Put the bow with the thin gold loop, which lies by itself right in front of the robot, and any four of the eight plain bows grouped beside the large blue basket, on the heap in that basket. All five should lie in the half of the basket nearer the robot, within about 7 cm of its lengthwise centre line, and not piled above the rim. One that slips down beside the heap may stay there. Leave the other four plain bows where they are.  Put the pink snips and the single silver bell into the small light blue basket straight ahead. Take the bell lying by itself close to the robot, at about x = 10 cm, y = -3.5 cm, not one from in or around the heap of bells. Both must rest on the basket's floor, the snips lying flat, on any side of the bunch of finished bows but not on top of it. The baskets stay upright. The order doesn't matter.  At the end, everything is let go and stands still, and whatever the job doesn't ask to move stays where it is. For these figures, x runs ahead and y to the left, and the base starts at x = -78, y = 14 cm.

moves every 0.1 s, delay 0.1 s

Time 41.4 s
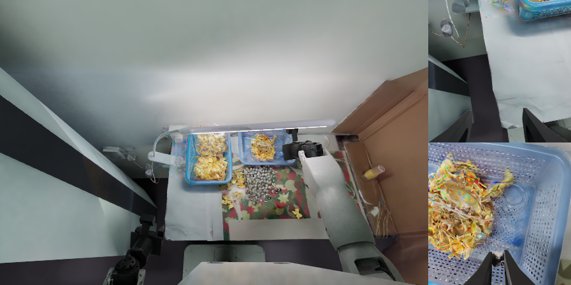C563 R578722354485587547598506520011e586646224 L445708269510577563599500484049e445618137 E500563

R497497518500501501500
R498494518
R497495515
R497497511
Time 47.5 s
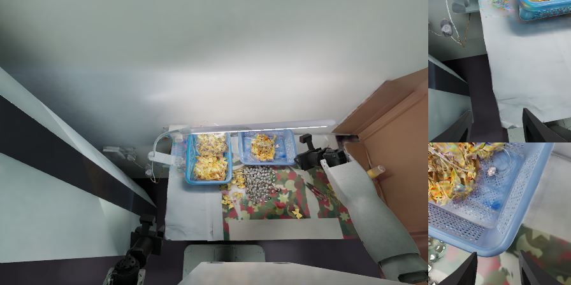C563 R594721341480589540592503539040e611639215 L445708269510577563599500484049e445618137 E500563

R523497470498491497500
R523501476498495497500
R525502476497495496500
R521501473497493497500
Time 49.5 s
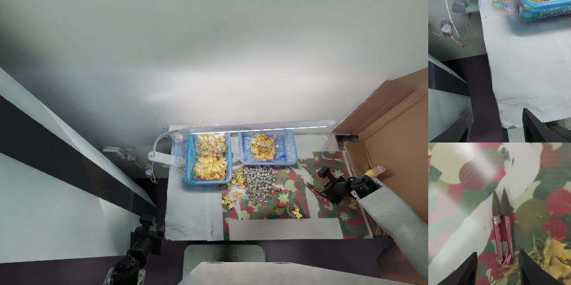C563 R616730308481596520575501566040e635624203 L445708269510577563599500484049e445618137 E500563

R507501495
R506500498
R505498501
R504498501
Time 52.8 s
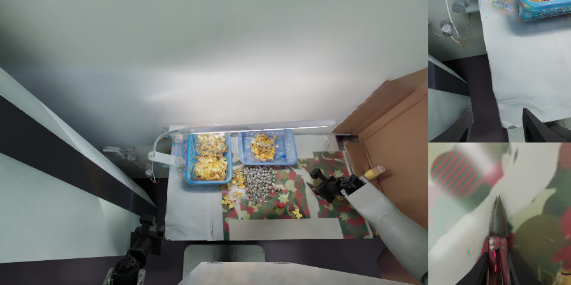C563 R616743311483597517572501570019e628629212 L445708269510577563599500484049e445618137 E500563

R499499500500500500491
R500499500500500500495
R499499501500500500495
R499492500500500500495
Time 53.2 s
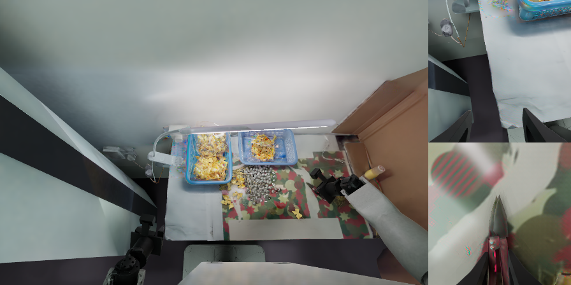C563 R616743311482597517572501570019e628629212 L445708269510577563599500484049e445618137 E500563

R499485500500500500505
R500470499502500502500
R504460498503500504500
R509454497503500503500
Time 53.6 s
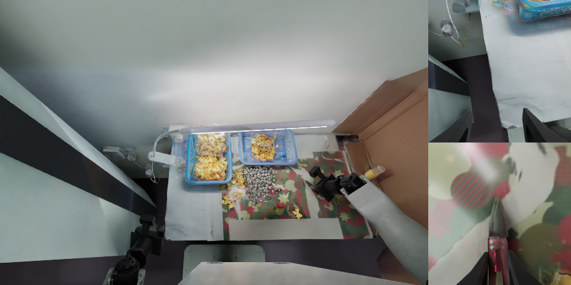C563 R613734313479595521572500569019e631627208 L445708269510577563599500484049e445618137 E500563

R508453496503500502500
R502467495
R500482494500499502500
R502495494
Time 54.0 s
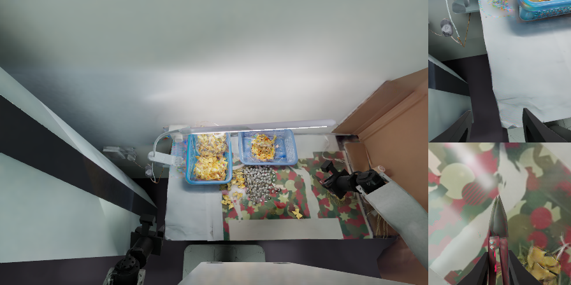C563 R615721313478594525572499569019e638621203 L445708269510577563599500484049e445618137 E500563

R501497496
R500498498
R500498499
R500498499
R500497499
R501498499
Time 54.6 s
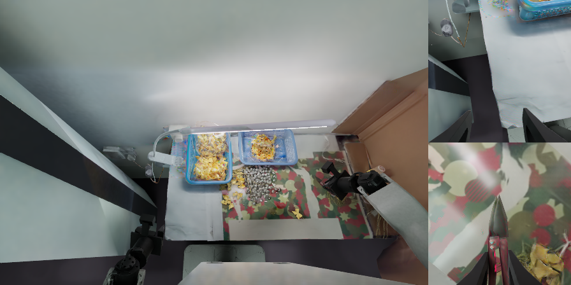C563 R615721312477594524572500569019e638621202 L445708269510577563599500484049e445618137 E500563

R501498499
R501498499
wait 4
R492498513501505500500
R484498526502511500500
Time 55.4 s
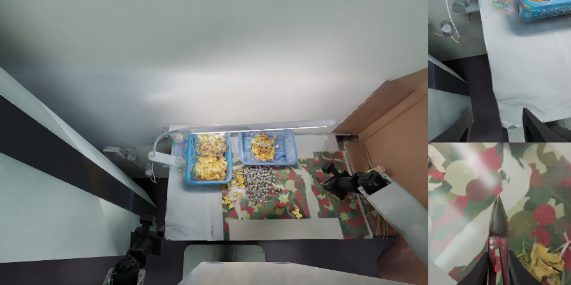C563 R615721311477595523573501568019e637622203 L445708269510577563599500484049e445618137 E500563

R479498532503513500500
R471497534504512502500
R474498533504513501500
R479497531503512501500
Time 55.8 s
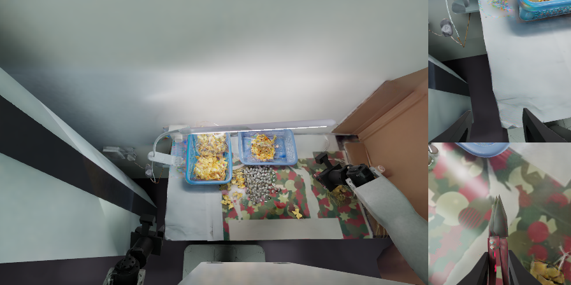C563 R609720322482594530583498556019e629628206 L445708269510577563599500484049e445618137 E500563

R477497532503512501500
R477497534503514501500
R478497533503513501500
R472498532503512502500
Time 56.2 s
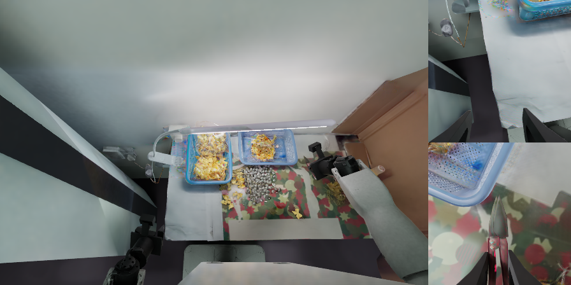C563 R603720334489592536591495541019e616636211 L445708269510577563599500484049e445618137 E500563

R474498533503513501500
R477498531503512501500
R473497532503512502500
R474497533503513502500
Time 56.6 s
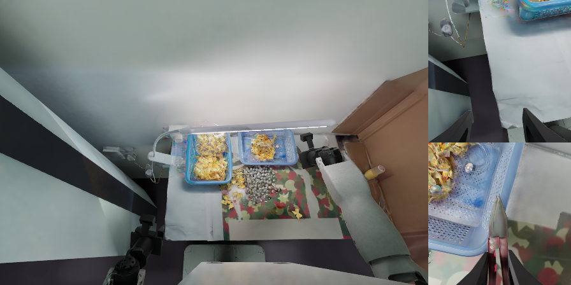C563 R594720346495591542597494523019e599643219 L445708269510577563599500484049e445618137 E500563

R476497531503512501500
R473502532501511501500
R476507533500512500500
R481508529499510500500e468497534
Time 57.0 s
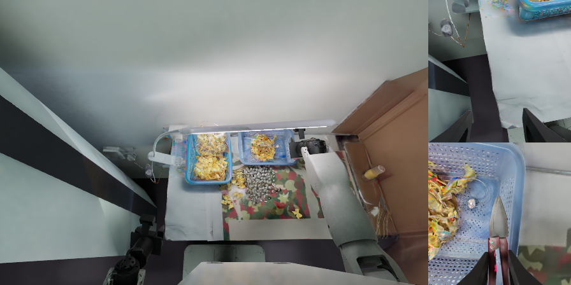C563 R588722357504590543600493505019e584645228 L445708269510577563599500484049e445618137 E500563

R484515523496505500500e482493535
R492523516493501498500
R504522511493501496500
R503517508494501497500
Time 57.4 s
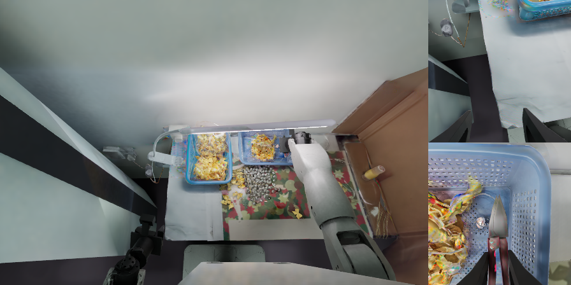C563 R584729362506593537600493501019e577644239 L445708269510577563599500484049e445618137 E500563

R499514506494501498500
R498513504494500498500
R496510504495500498500
R497506503496500498500
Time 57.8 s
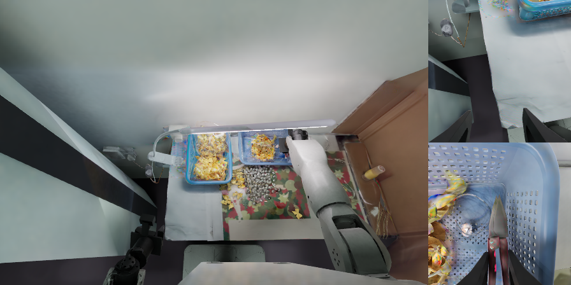C563 R585737363510595528599490501019e576641248 L445708269510577563599500484049e445618137 E500563

R498504503
R498504503498500500500
R499505502
R498504503
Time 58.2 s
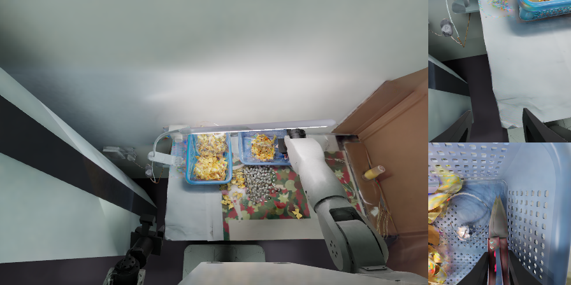C563 R586739363511596524599489500019e575640252 L445708269510577563599500484049e445618137 E500563

R497503503
R496504503
R497502503500499499514
R497499503500499499510
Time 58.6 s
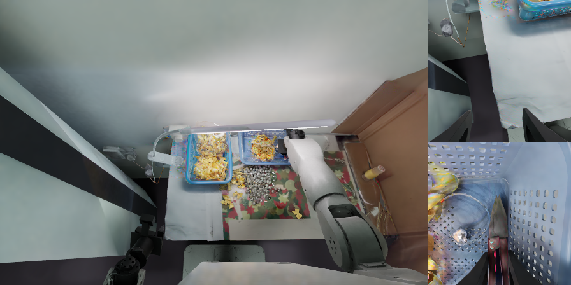C563 R586742363511596524599489501021e575639253 L445708269510577563599500484049e445618137 E500563

R497497503500500500506
R498497503
R498497502
R497497502
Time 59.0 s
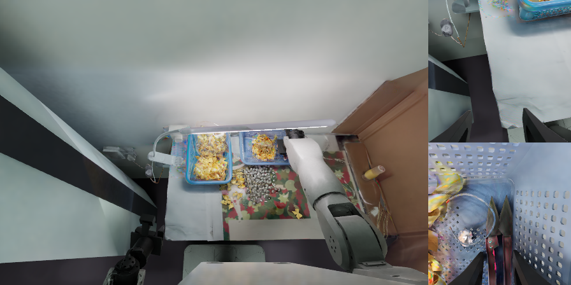C563 R586741363511596525599489501028e574639254 L445708269510577563599500484049e445618137 E500563

R498498502
R499498501
R500498501
hold
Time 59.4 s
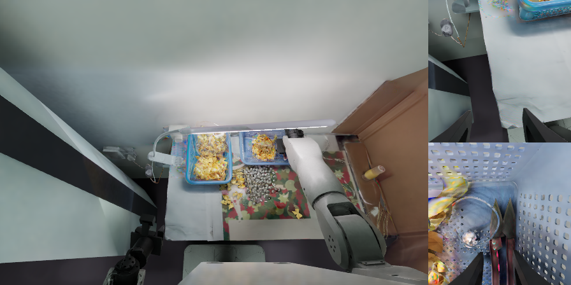C563 R585741364511596525599489501028e574639253 L445708269510577563599500484049e445618137 E500563

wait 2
R498477499507498502500
R497455499514497504500
R496448488517494508500e526519431
R504456471516492509500e536515427
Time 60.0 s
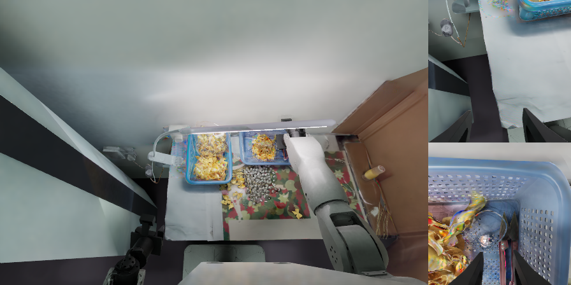C563 R581728367504592539600494504028e578642243 L445708269510577563599500484049e445618137 E500563

R509472458511491507520e539510430
R510483452507491504520e538504435
R509490449504491502513e535500442
R507498451501492501500
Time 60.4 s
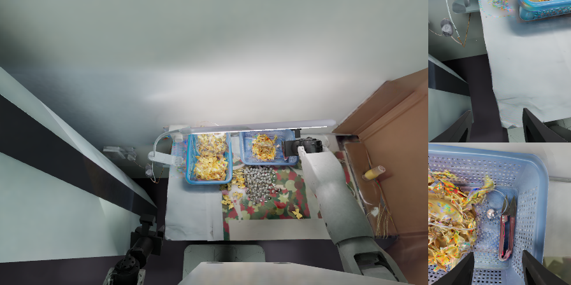C563 R584720353493587548599500514047e588645222 L445708269510577563599500484049e445618137 E500563

R506503454499494500500
R505503457499494500500
R503501473500496500500
R504502472499496500500
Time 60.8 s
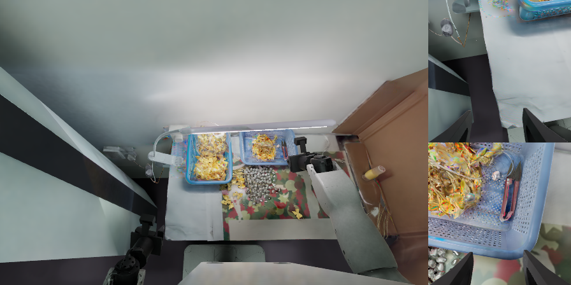C563 R586720338489588547598500521047e597644208 L445708269510577563599500484049e445618137 E500563

R504502467499495500500
R503500460500493500500e528487468
R506505469499496499500e523489478
R507506468498496499500
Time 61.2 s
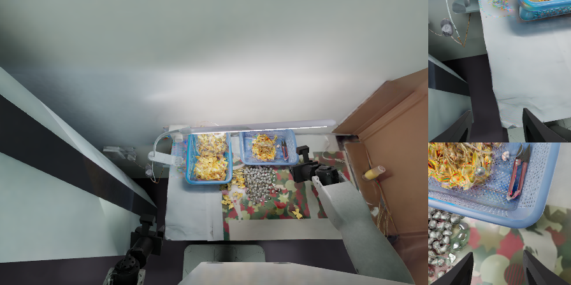C563 R586721326486588546596501528047e603641199 L445708269510577563599500484049e445618137 E500563

R507503468499495499500
R503501462499493500500
R506505469498496499500
R506507469497496499500
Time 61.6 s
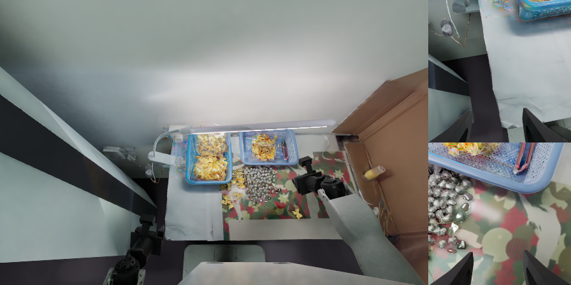C563 R589723315485589544594500533047e610637190 L445708269510577563599500484049e445618137 E500563

R503505467498495499500
R501504462498494500500
R505507469497496499500
R505509469497496499500
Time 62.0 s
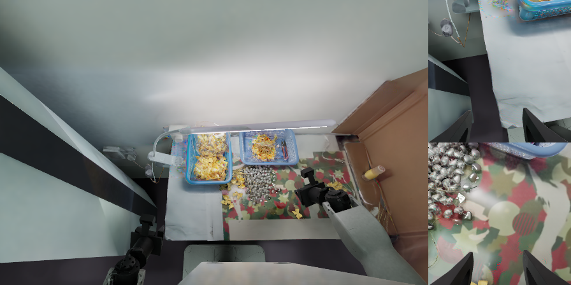C563 R589724306483589542593500538047e614634184 L445708269510577563599500484049e445618137 E500563

R504508468497494499500
R504507465497494499500e520482485
R505507470497496498500
R504506475498497499500
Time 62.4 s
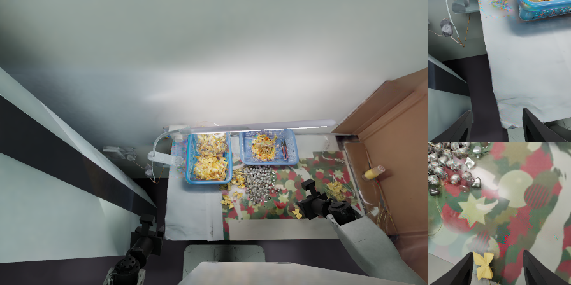C563 R591727295481591537590500544047e619630179 L445708269510577563599500484049e445618137 E500563

R502504480499497499500
R501503481499497500500
R502504482498497499500
R502503484498497499500
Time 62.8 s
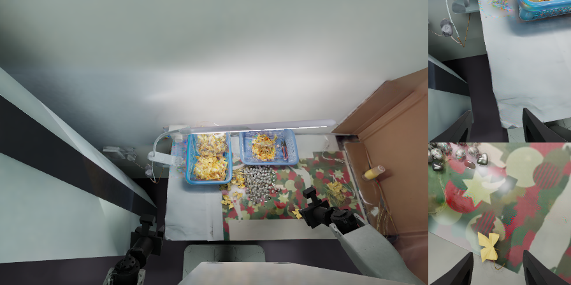C563 R592729287481592535588500547047e622627176 L445708269510577563599500484049e445618137 E500563

R501502488
R501501489
R501502489499498500500
R501502489
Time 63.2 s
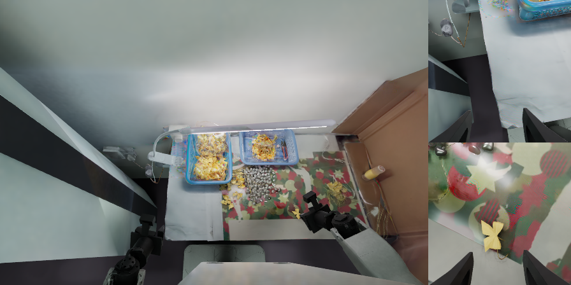C563 R592730285481592534588500548047e623625175 L445708269510577563599500484049e445618137 E500563

R502501490
R501501493
R500500494
R500499497
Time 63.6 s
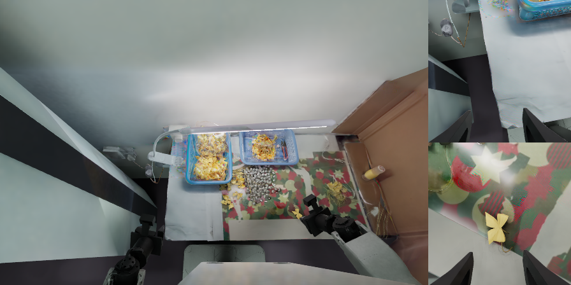C563 R592731282480592533587501549047e624624173 L445708269510577563599500484049e445618137 E500563

R500499498
R500499498
R500499498
hold
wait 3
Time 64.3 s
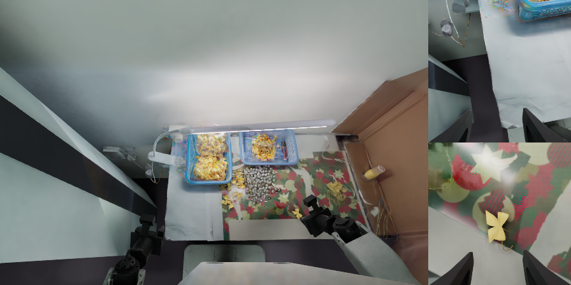C563 R592731282480592533587501549047e624625174 L445708269510577563599500484049e445618137 E500563

hold
R495510509499499499500
R489521518
R489519521
R493514517
R497515508
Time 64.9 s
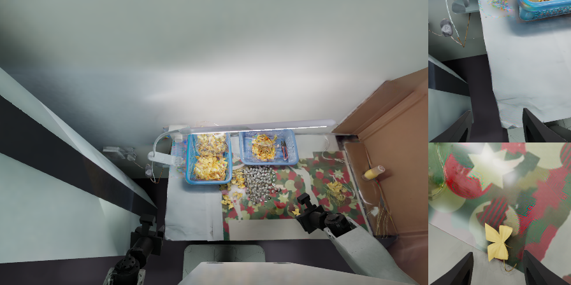C563 R590737286481593532586500551047e621628179 L445708269510577563599500484049e445618137 E500563

R500517500
R499513499
R496506501
R496502504
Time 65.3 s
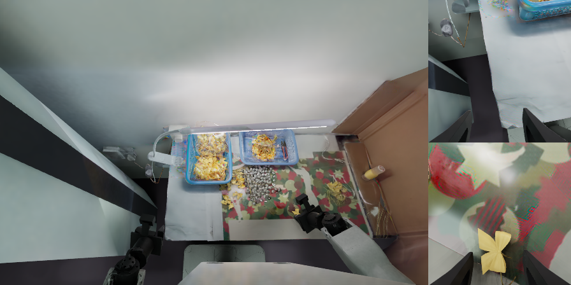C563 R591743285482593532586500551047e619630181 L445708269510577563599500484049e445618137 E500563

R497501503500500501495
R498501501500500501495
R498500501500500500492
R499500502500501500492
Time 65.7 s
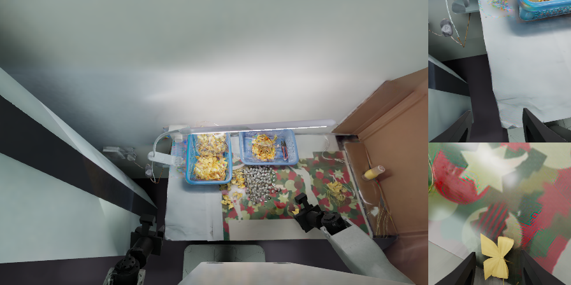C563 R590743286480593532586501551042e619631181 L445708269510577563599500484049e445618137 E500563

R500500502500501500492
R501500503501501499492
R501500503501501499492
R502500503501501499492
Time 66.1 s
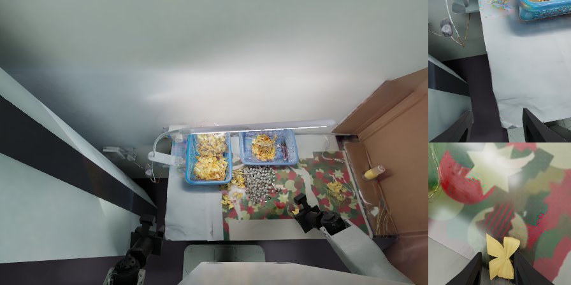C563 R588743285479593531586503551027e619631181 L445708269510577563599500484049e445618137 E500563

R504500504501501499492
R504500504501501498492
R505500505501501498492
R505500505501501498492
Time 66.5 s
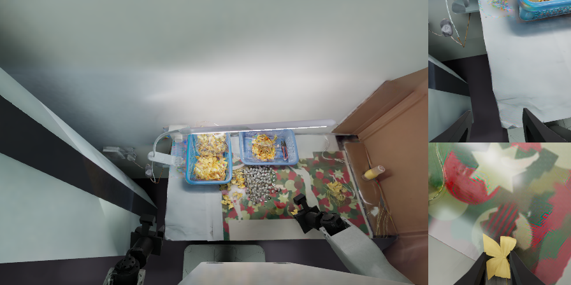C563 R587743285478593530586503552021e619631181 L445708269510577563599500484049e445618137 E500563

R505500505501501498492
R506500505501501498492
R506500505502501498506
R506500505502501498500
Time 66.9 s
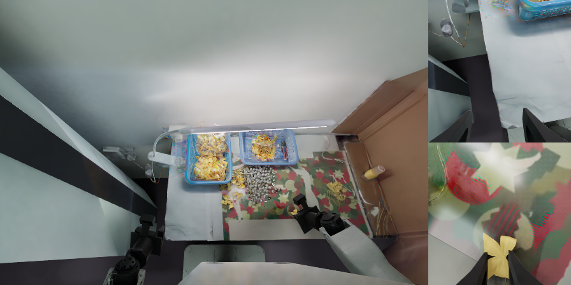C563 R587743285478593530586504552019e619631181 L445708269510577563599500484049e445618137 E500563

R506493506502501498500
R506486506501501498500
R504473504503501500500
R501464501504500502500
